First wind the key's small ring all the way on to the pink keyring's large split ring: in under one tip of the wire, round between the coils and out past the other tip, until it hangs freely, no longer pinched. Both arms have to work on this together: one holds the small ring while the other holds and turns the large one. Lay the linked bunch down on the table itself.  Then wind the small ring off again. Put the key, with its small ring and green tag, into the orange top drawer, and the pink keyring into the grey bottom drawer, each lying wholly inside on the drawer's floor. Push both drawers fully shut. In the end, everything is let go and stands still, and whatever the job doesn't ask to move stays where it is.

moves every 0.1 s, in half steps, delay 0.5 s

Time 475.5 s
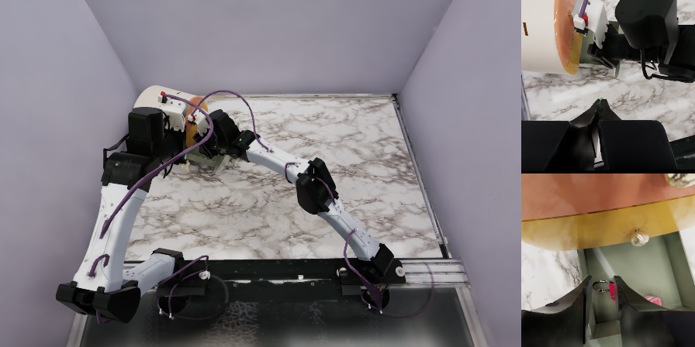C560 R449710402427553543551500586030 L450660367520558579597500475002

R486496502505496509490
R479492504508494514490
R474490505511494517490
R476488504509494516490
R474486502509492516490
R472488502509492516490
R474490502508492514490
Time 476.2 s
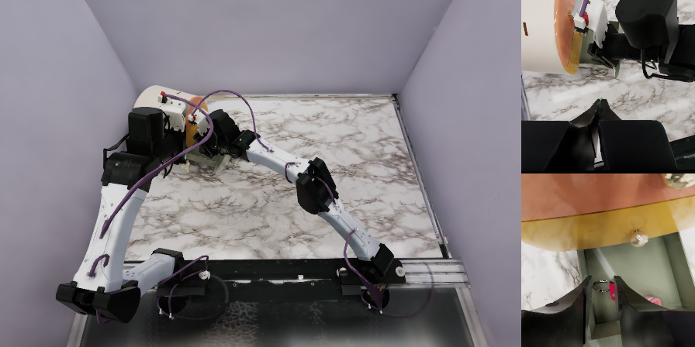C560 R449710402426551543550500586030 L450660367520558579597500475002

R474496505508492514490
R476502506509492516490
R479510507507494513490
R484518507505496509490
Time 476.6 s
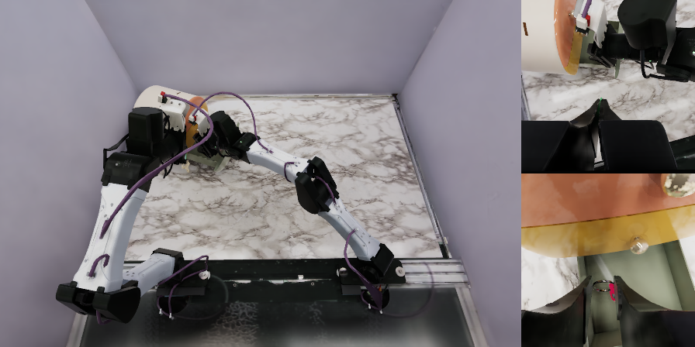C560 R447709403422545543548500587030 L450660367520558579597500475002

R487518504504498504490
R490522504
R491526503
R491528503
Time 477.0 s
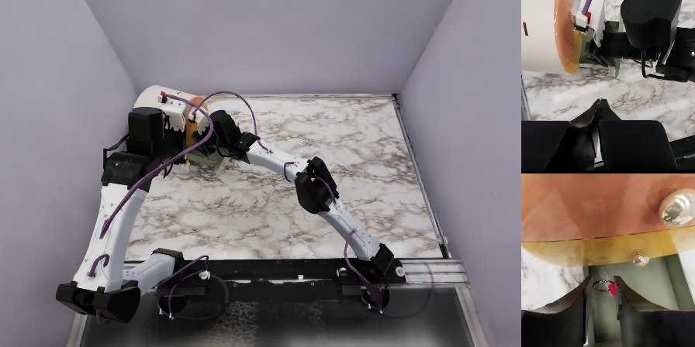C560 R444706403418539542546500589030 L450660367520558579597500475002

R493528501
R494532500
R496534498
R497530497
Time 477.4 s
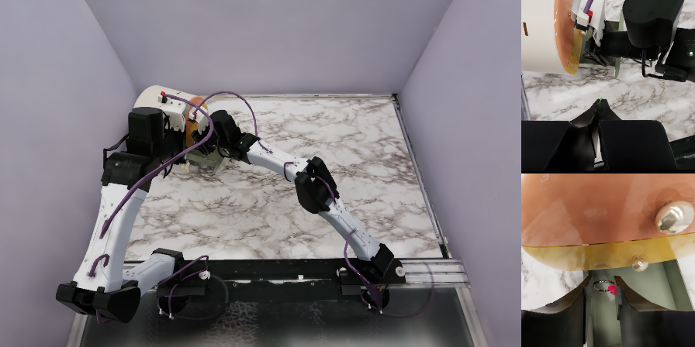C560 R444705404417536542545500589030 L450660367520558579597500475002

R500518497
hold
R500494497
R500494497
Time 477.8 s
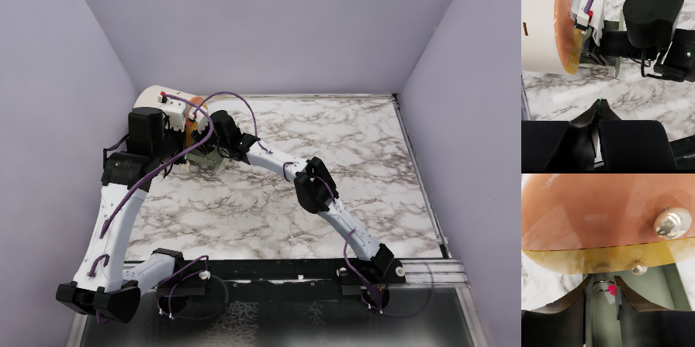C560 R443706405416535543545500589030 L450660367520558579597500475002

R500494497
R500494497
R499492499
R500492500
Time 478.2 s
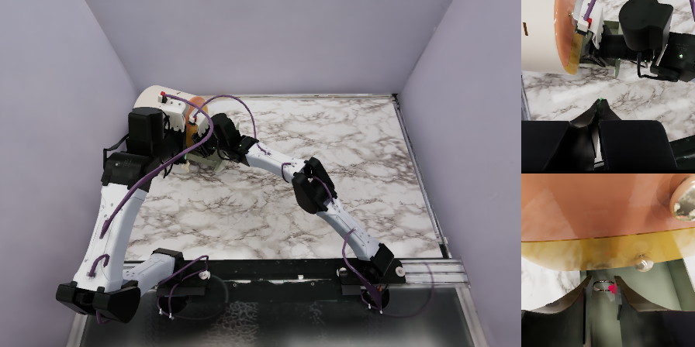C560 R443709404417536542545500589030 L450660367520558579597500475002

R500490500
R500490500
R500492500
R501496504504492502490
R500500508507482502490
R498500507510482502490
R500504511510482502490
R501508513510486502490
R498512513510486502490
R497514511511486503490
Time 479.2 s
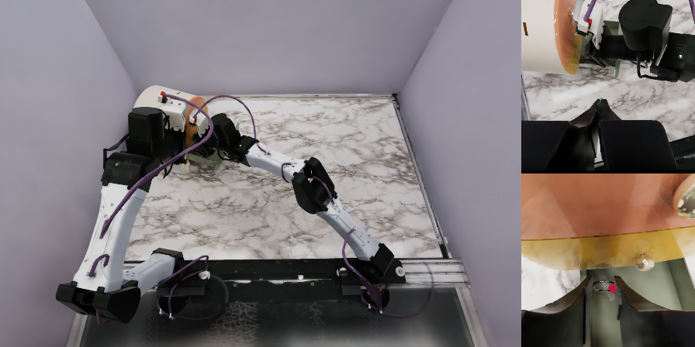C560 R443710404416536540543500590030 L450660367520558579597500475002

R497514511508490503490
R498510513507492504490
R498508513506496503490
R498510513
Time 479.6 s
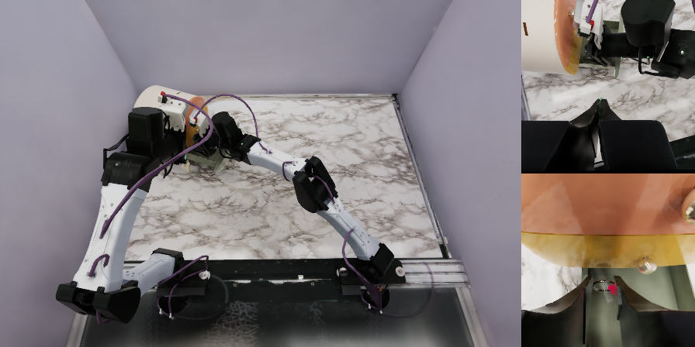C560 R443709404413535535536497593030 L450660367520558579597500475002

R500512511
R500512511
R500510511
R501502510
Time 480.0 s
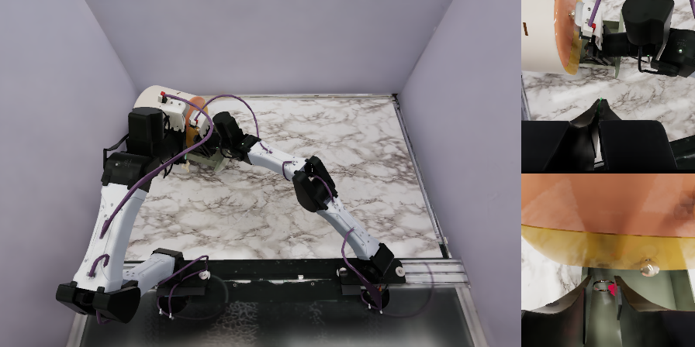C560 R443710404411534532532495595030 L450660367520558579597500475002

R501494507
R498486504
R497486500
R496490498
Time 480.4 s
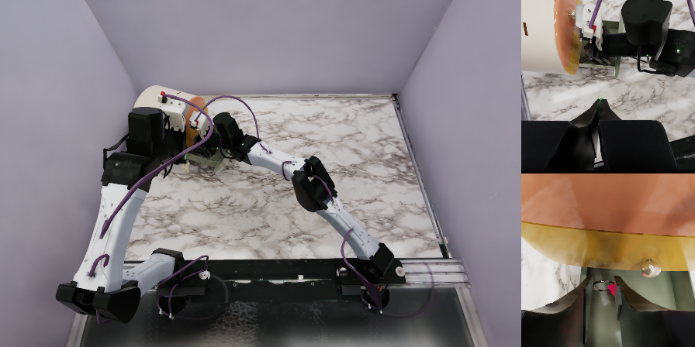C560 R442712404411534531531494595030 L450660367520558579597500475002

hold
R500502497
R500502497
R500502497
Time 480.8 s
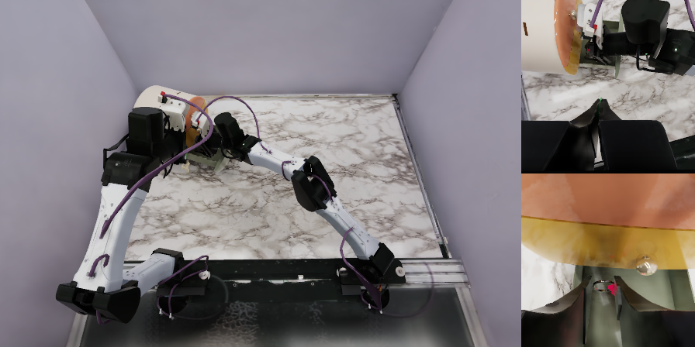C560 R443711406411533532532494595030 L450660367520558579597500475002

R500502497
R500502497
R500502497
R500502497
R500502497
hold
R499506496
R499508496
R499508496499500499514
R500508497499500499508
R500508497499500499506
R500508497
R500508497
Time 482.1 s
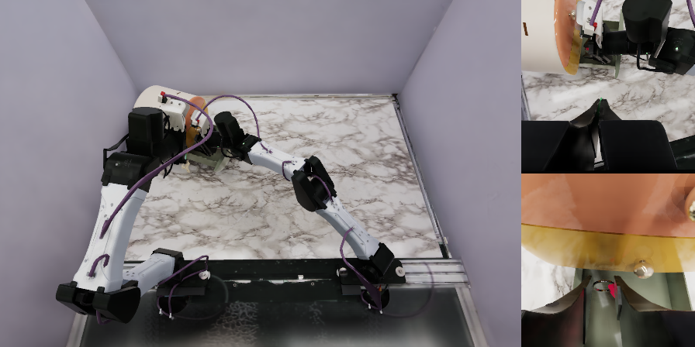C560 R442711406411532532532493595030 L450660367520558579597500475002

R501508499
R501508499
R501508499
R501508499
